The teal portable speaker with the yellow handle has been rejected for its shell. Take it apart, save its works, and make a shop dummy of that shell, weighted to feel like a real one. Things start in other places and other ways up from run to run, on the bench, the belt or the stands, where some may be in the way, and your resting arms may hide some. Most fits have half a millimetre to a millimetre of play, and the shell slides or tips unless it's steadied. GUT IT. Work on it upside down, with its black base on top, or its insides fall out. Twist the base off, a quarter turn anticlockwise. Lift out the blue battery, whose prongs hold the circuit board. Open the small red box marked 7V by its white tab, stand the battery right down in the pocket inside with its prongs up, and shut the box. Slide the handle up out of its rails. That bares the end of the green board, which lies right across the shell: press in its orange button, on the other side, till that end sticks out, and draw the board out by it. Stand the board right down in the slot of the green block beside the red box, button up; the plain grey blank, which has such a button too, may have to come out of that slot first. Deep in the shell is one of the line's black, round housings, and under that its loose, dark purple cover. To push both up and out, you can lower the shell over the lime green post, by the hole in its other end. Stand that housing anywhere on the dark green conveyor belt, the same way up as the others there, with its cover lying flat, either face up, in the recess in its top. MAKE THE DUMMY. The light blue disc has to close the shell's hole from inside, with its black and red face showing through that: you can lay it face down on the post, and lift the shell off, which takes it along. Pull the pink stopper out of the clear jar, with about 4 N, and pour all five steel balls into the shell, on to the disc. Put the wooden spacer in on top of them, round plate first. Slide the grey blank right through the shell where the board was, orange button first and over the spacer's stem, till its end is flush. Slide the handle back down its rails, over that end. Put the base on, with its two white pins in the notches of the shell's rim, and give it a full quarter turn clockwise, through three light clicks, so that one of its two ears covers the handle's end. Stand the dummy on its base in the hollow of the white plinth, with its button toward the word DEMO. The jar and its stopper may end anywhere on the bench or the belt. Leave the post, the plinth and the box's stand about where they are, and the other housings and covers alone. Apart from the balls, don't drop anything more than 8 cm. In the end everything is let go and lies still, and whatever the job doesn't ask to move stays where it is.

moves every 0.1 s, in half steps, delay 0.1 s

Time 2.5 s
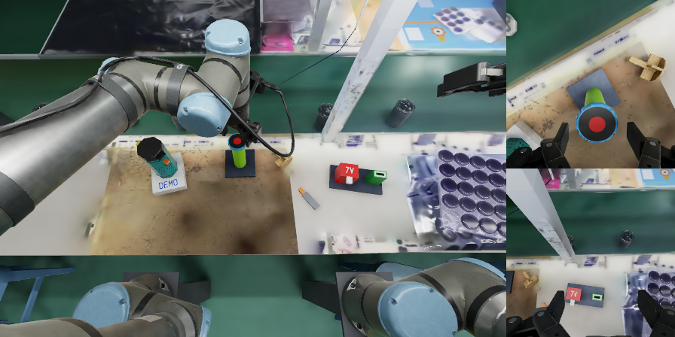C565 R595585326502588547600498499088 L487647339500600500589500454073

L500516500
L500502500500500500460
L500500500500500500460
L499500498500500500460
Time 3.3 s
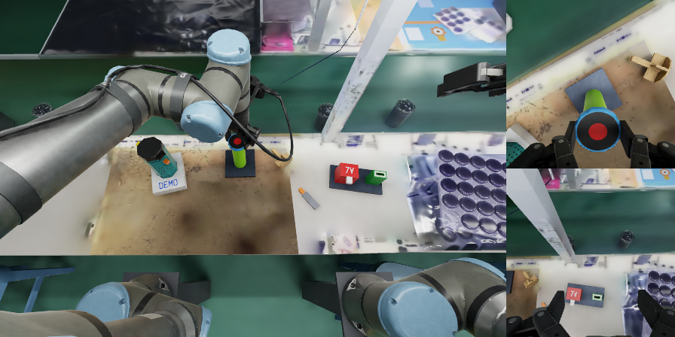C565 R595585326502588547600498499088 L487651338500600500589500454056

L498478497
L497458492
L490450464
L482460441
L474492417500502500490
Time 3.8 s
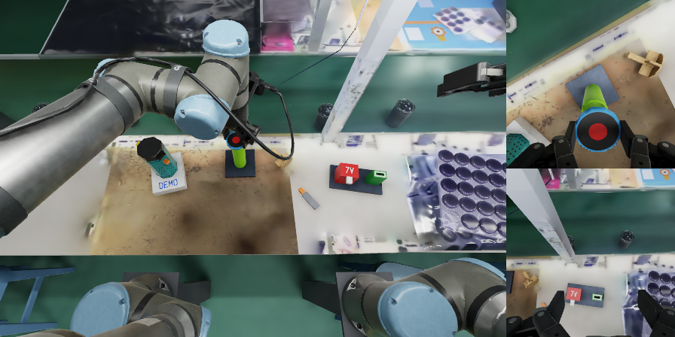C565 R595585326502588547600498499088 L486644334500600500589500454056

L472518416500504500490
L473564415
L474592420502504499490
L478618431
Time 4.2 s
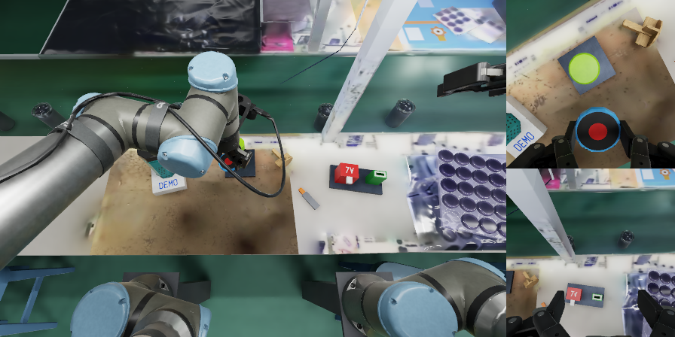C565 R595585326502588547600498499088 L482647321500600500588500452056

L480624437
L485624448
L484622451500502500490
L490598469
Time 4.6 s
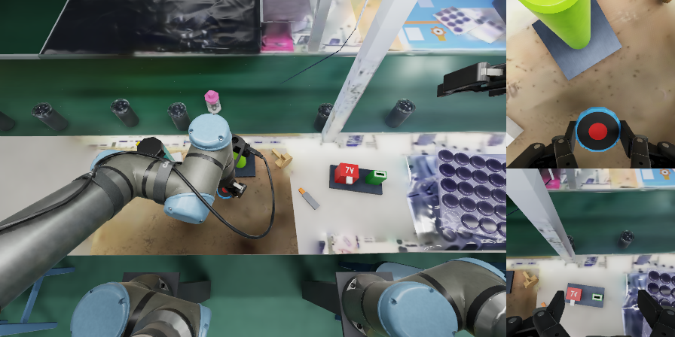C565 R595585326502588547600498499088 L478673307500600500587500451056

L494580478
L497548492
L498534497
L498514501
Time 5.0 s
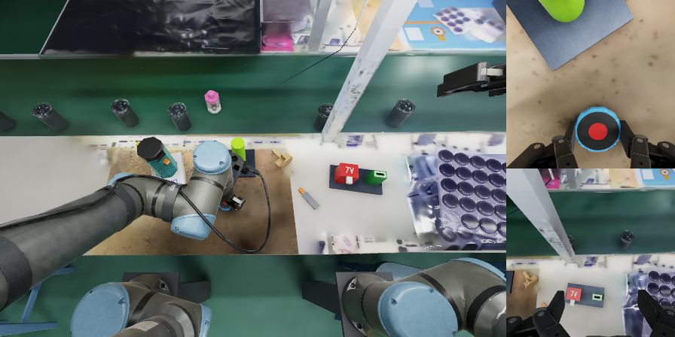C565 R595585326502588547600498499088 L477686304500600500587500450056

L498506501
L500500500500500500518
L501500502500500500518
L501500502500500500518
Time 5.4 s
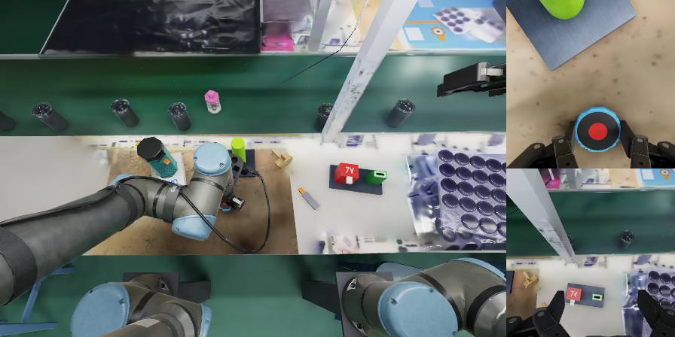C565 R595585326502588547600498499088 L477687304500600500587500450059

L501500502500500500511
hold
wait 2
R468510501497494499500 L500484500
R436518502496488498500 L500470500
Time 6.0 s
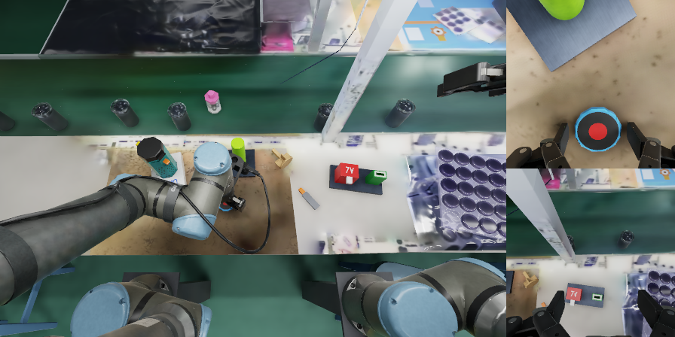C565 R595585326502588547600498499088 L477687304500600500587500450074

R396530503492482495500 L481440500
R384534503491480494500 L464422499
R368540504490478495500 L432398500
R361544504490476495500 L415390499
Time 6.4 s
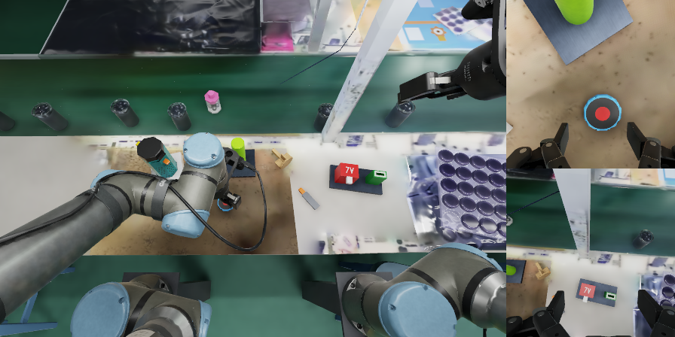C565 R576590327499590543599496510088 L472676303500600500587500450074

R355544505487476494500 L397388498
R355544505489474493500 L395390497
R355542505489476493500 L393392498500500500514
R354542503490474495500 L391390499500500500514
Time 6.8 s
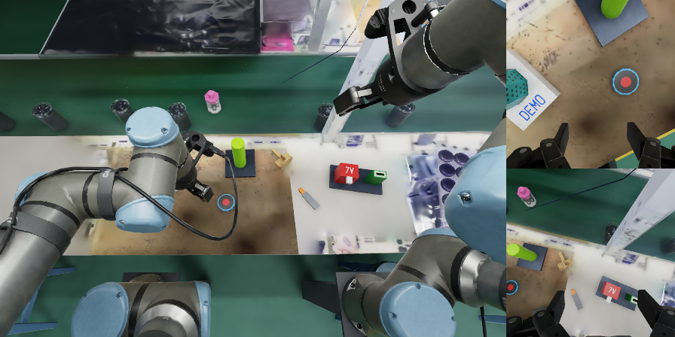C565 R550598328496593536596493526088 L454656303500600500587500450075

R352542505488476496500 L392390496500500500512
R352542505488474496500 L392390496
R355542505490476495500 L392392496
R355542505489474493500 L392392496
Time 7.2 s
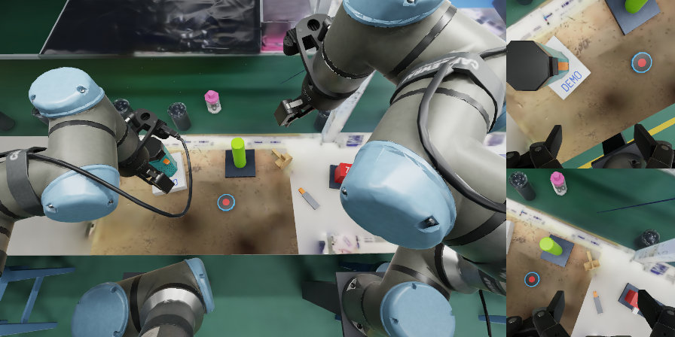C565 R523606329494596528591493542088 L435636302500600500587500450087

R355542505489474493500 L392392496
R352542505489474493500 L394392495
R354542503490474495500 L392392496
R354542503490476495500 L394392495
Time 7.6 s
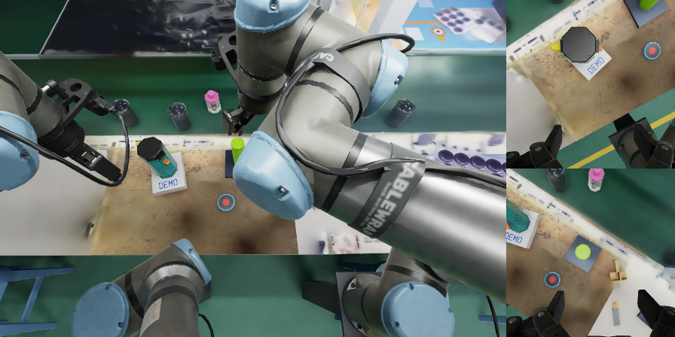C565 R497614329495598521582493556088 L415616302500600500587500450087

R354542503488474496500 L399398497
R352542505490476495500 L404404496
R355542505489474493500 L425428497
R356544502489474493500 L442444498
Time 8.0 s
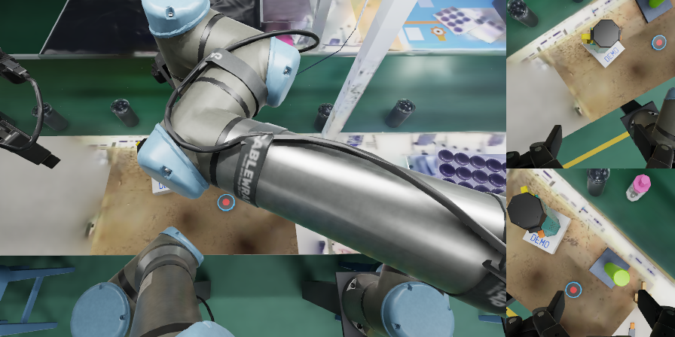C565 R470621330495599513572494569088 L397597301500600500587500450087

R357544504487474494500 L473474498
R356544502488476496500 L488490500
R371538505490478495500
R385534501492480495500
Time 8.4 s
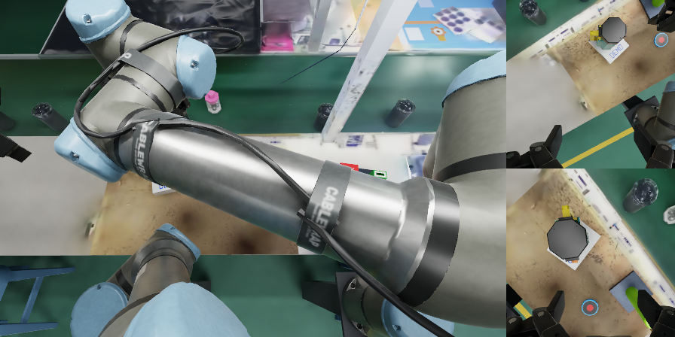C565 R444629331498600505560498580088 L391592301500600500587500450087

R407530501492484495500
R416528501493486497500
R452516502496492498500
R478508499
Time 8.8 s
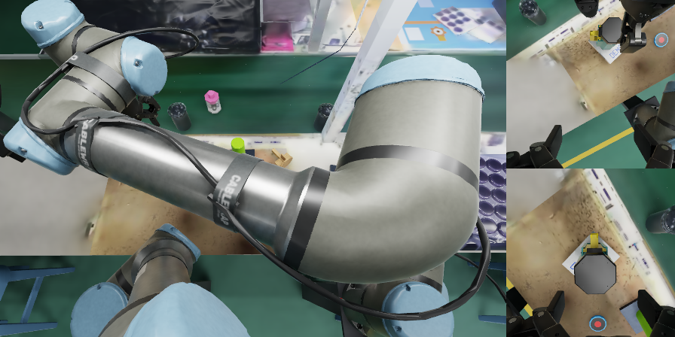C565 R427634332500600500552500586088 L392592301500600500587500450087

hold
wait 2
R500522500
R501544502
R501562502500502500500
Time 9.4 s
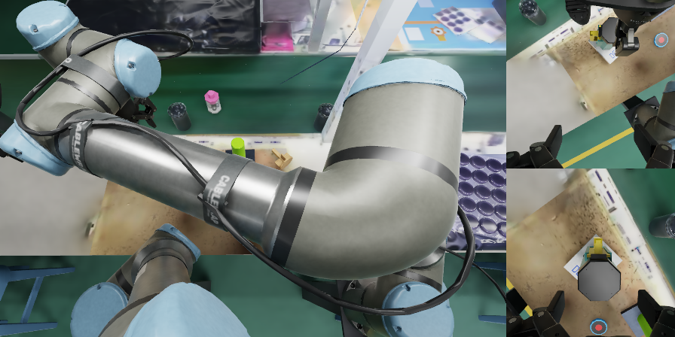C565 R425636332500600500551500586088 L392592301500600500587500450087

R501564502
R503558501
R503548501
R503528501
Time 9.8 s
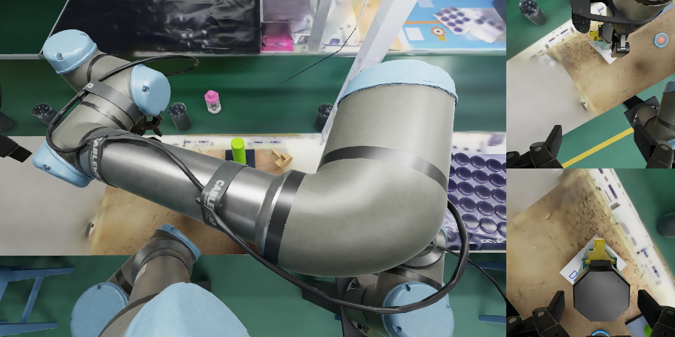C565 R425647332500600500552500586088 L392592301500600500587500450087

R501512502
R501502502500502500460
R501502502500502500460
R501500502500500500460
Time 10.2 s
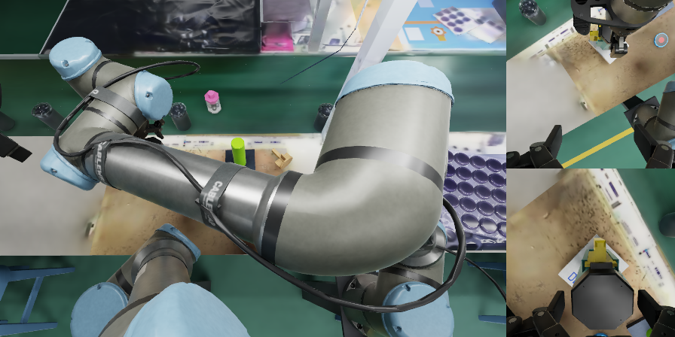C565 R425649332500600500552500585079 L392592301500600500587500450087

R503502501500500500460
R503502501499500498460
R503502501499500498460
R502502499499500498460
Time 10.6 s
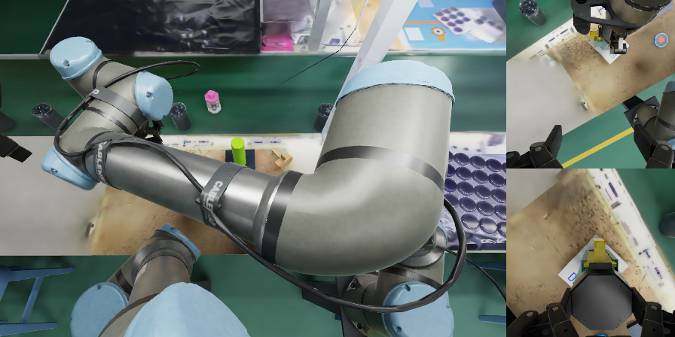C565 R426649332500600500552500585069 L392592301500600500587500450087

R500502500
hold
R500482500
R500462500
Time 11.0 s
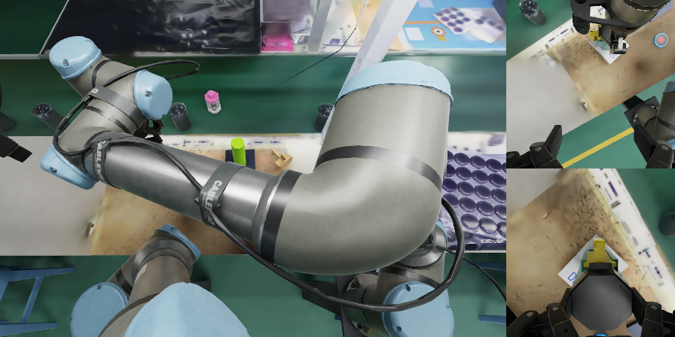C565 R426649332500600500552500585069 L392592301500600500587500450087

R509444499501512502490
R516436499501524502490
R535428495501550502490
R547426492500568500490
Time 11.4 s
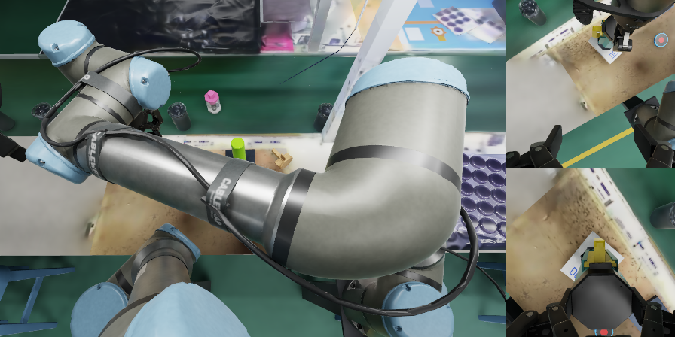C565 R428641331501600500561500579069 L392592301500600500587500450087

R559424489501584502490
R562428490501586502490
R562432490501588502490 L528504506502504496500
R562436490501588502490 L555508513504506491500
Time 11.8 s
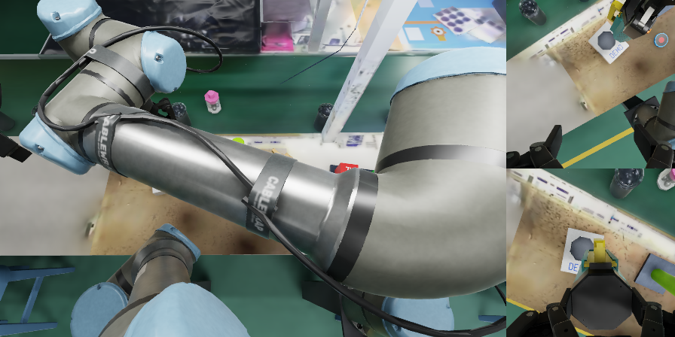C565 R438629330501600500592499539069 L392592301500600500587500450087

R564446489501588502490 L595518521506512482500
R564452489501588502490 L616524527509516476500
R564458489500588500490 L633534533512524467500
R562464490500588500490 L634536534514528461500
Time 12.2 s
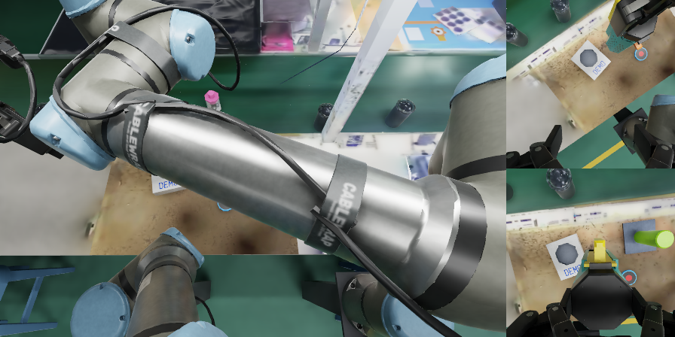C565 R450620328500600500599500484069 L409596306512599504582492443087

R564470489500588500490 L635542536515534453500
R564474489501588502490 L635544536517536447500
R564476489501588502490 L631550537520542441500
R562480490501588502490 L626552537521546435500
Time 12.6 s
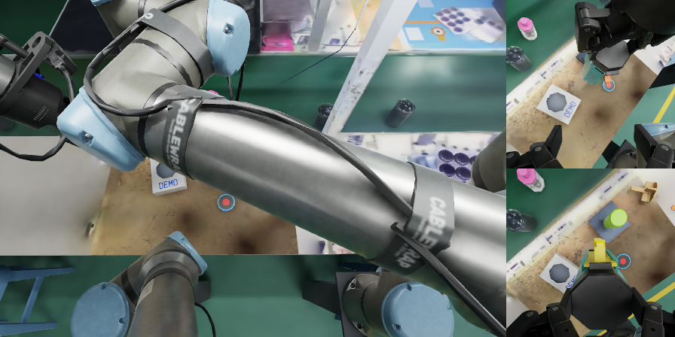C565 R462615325501600500574499433069 L434604312543590508563477426087

R562484490501588502490 L614554535523548431500
R562486490501588502490 L604554535522548430500
R564488489501588502490 L590552531523546431500
R563490492500588500490 L583552528523548431500
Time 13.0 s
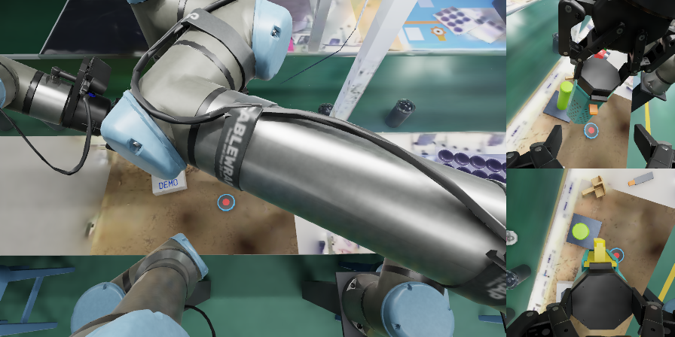C565 R473613323500600500527500404069 L455613319578562501525470408087

R557494490500580500490 L572550526525546430500
R551496492500570500490 L567550524523548431500
R541496494503556501490 L553544521521542440500
R533496496503548501490 L545540519518538446500
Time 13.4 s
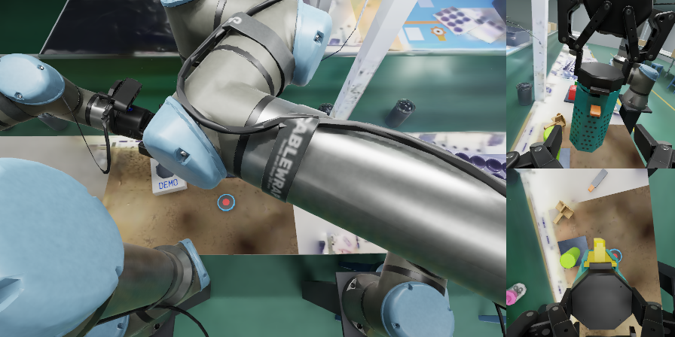C565 R484613321501600499478499402069 L468622323595525481485482403087

R518496498501526502490 L532532513515530456500
R508496497501510502490 L527526514514526461500
R500494500 L513514506508514479500
R500494500 L505506504504506491500
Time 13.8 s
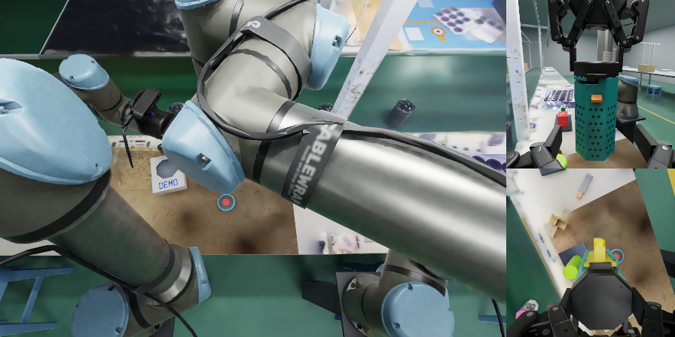C565 R487613321501600500463500407069 L474628326593501464464499407087

R498496501
R498496501
R498496501
R498496501
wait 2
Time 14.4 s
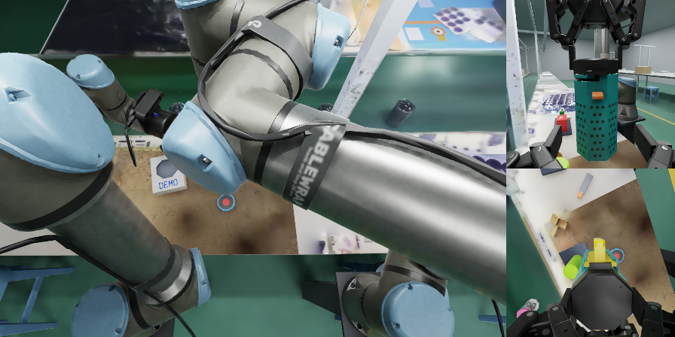C565 R487612321500600500463500407069 L475628326593500463463500407087

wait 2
L524500490
L548500479500498500500
L571500470
L573498469
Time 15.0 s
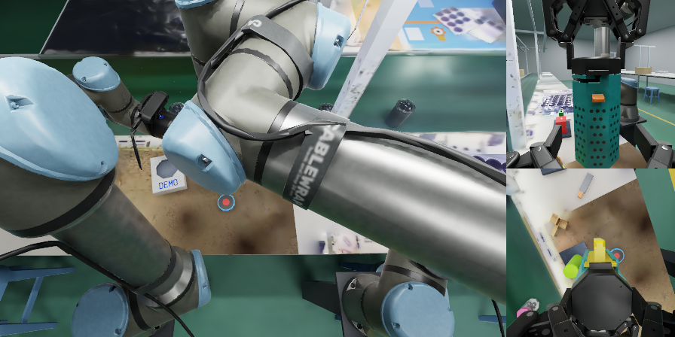C565 R487612321500600500463501407069 L480629324593499463463500407087

L566498473
L556500477
L532500487
L515500493
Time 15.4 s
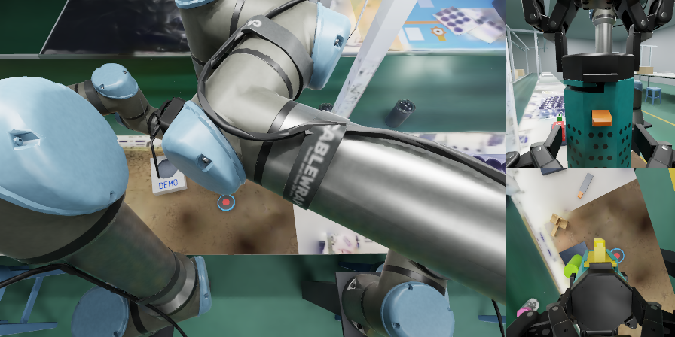C565 R487612321500600501463501407069 L491628319593500463463500407087

L502500499500500500460
L502500499500500500460
L502500499500500500460
L502500499498500501460
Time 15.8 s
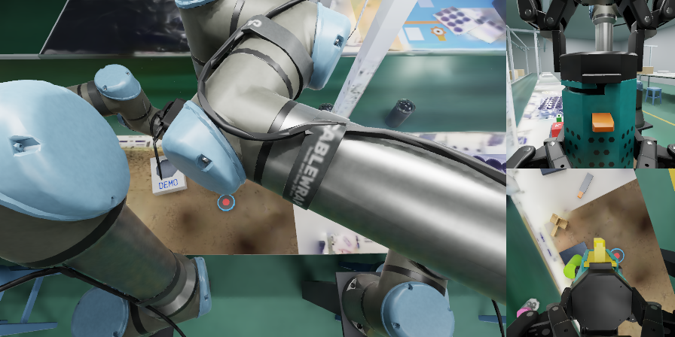C565 R487612321500600500463500407069 L492628319593500464464500407069

L500500500500500500460
L500500500500500500460
hold
hold
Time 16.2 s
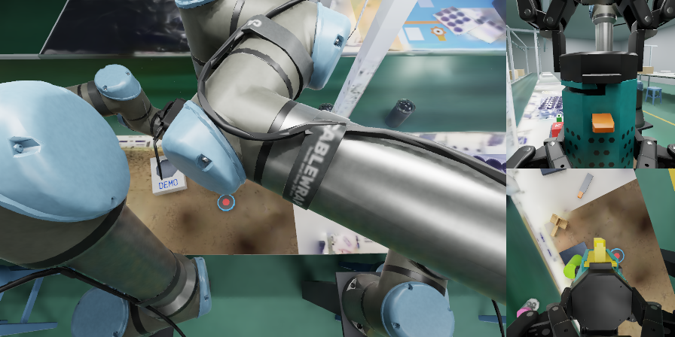C565 R487612321500600500463500407069 L492628319593500464464500407069

hold
R500500500500482500490
R500500500500462500490
R500500500500438500490
R502500499500428500490
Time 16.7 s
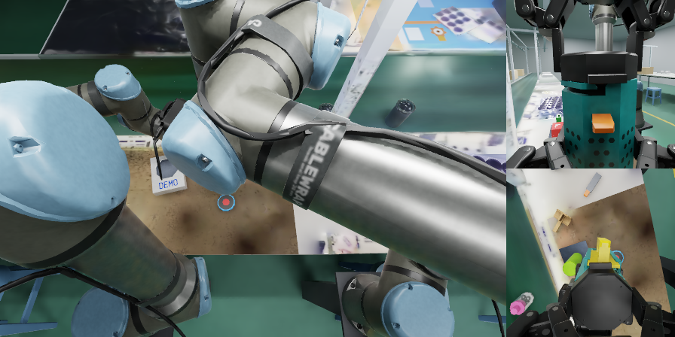C565 R487612321500600501478501403069 L492628319593500464464500407069

R502500499500420500490
R502500499500420500490
R502500499500420500490
R502500499500420500490
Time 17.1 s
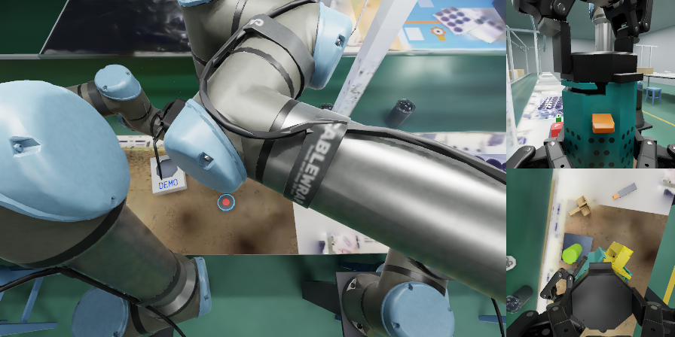C565 R487612321500600501527501404069 L492628319593500463463500407069

R500500500499418498490
R501500502499418498490
R501500502499420498490
R503500501500424500490
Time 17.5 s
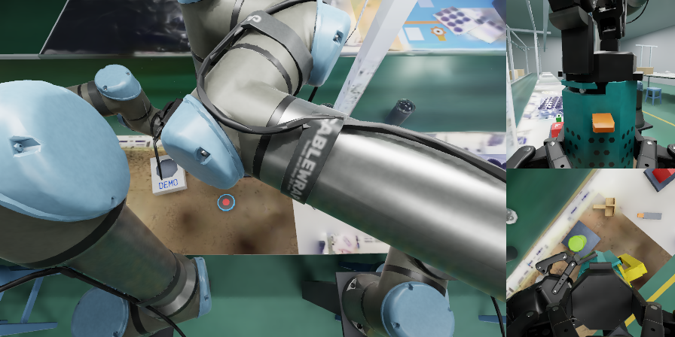C565 R487612321500600501572500430069 L492628319593500464464500407069

R502500499500438500490
R502502499500452500490
R502500499500476500490
R502500499500492500490
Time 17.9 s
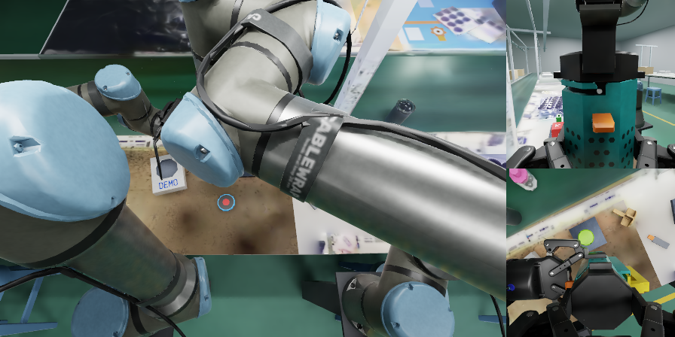C565 R487612321500600501592501461069 L492628319593500464464500407069

hold
hold
R502484499
R502468499
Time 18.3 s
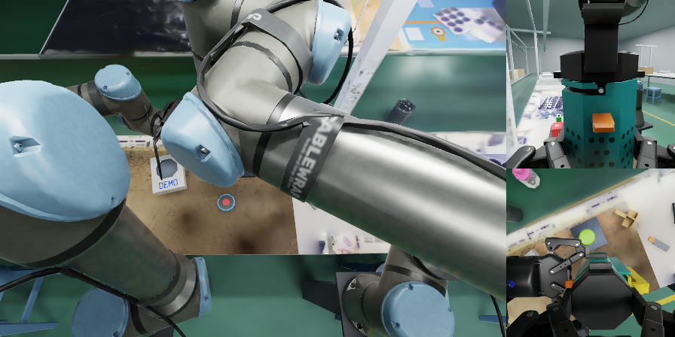C565 R487612321500600501593501463069 L492628319593500464464500407069

R502452499
R502452499
R518458506500498500490
R533468512500496500490
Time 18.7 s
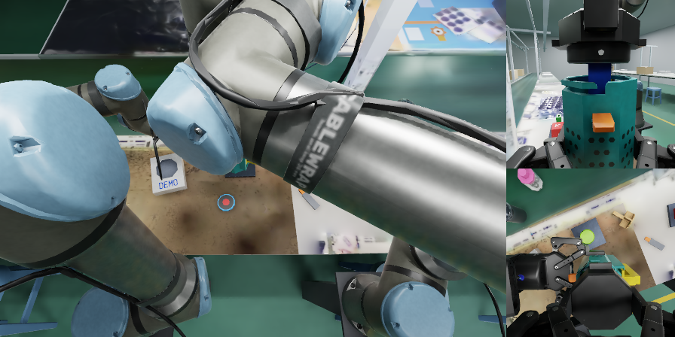C565 R487605321500600501593501463069 L492628319593500463463500407069

R575488526500492500490
R602504536500490500490
R631524544499488498490
R633534544499488498490
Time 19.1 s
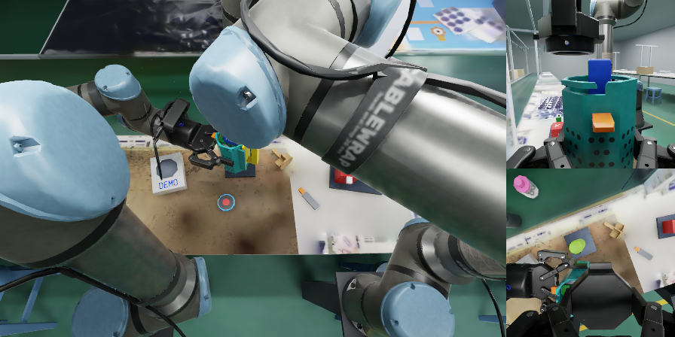C565 R501602327500600501595501468069 L492628319593500463463500407069

R632556538500486500490
R624574529500484500490
R597602508498482501490
R576620493497480499490
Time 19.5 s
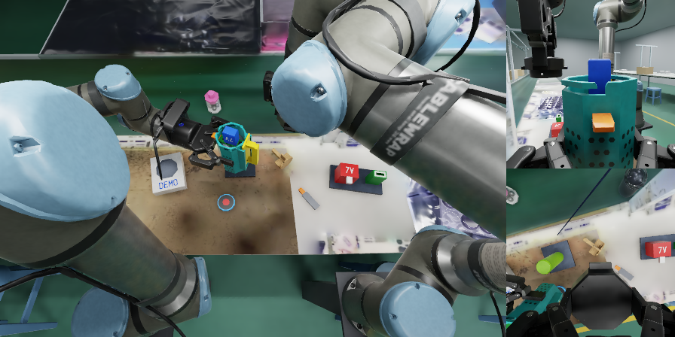C565 R522611333500600501597500475069 L492628319593500463463500407069

R539638471498482501490
R517640463500484500490
R490640450500486500490
R478636445499486498490
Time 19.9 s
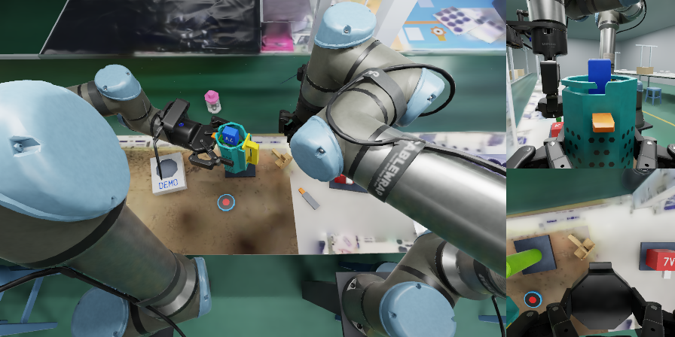C565 R531638329500600501599501488069 L492628319593500463463500407069

R463636440499488498490
R458634439499488498490
R457628442500490500490
R462626446500490500490
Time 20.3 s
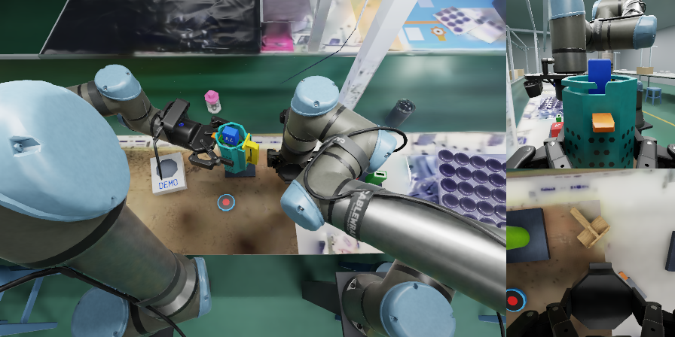C565 R524662318500600500600500496069 L492628319593500463463500407069

R473606460500494500490
R483586473
R493552488
R499536494
